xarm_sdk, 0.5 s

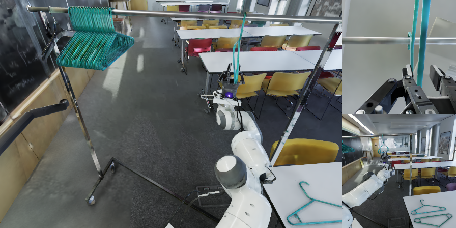R 697 392 644, 3 3 100, 53 -85 1, 33. Camera -117 -14 994, 55 58 -60, 72 -69 -1
arm.set_servo_cartesian([697.5, 391.9, 644.0, 0.4, -2.6, -148.3])
arm.set_gripper_position(317)

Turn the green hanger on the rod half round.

arm.set_servo_cartesian([695.6, 391.5, 645.1, 0.4, -2.1, -148.4])
arm.set_gripper_position(0)
